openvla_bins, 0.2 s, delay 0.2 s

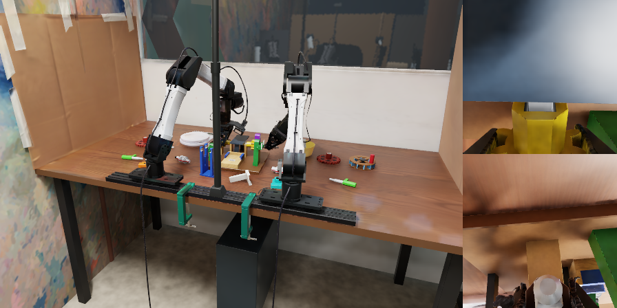R 164 -36 1473, -56 71 42, -30 30 -90, 20. L -36 -54 1530, -3 93 37, -27 35 -90, 44. Camera 575, 0 -93 -36

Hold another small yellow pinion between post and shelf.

126 128 128 113 126 133 0 128 128 128 128 128 128 0
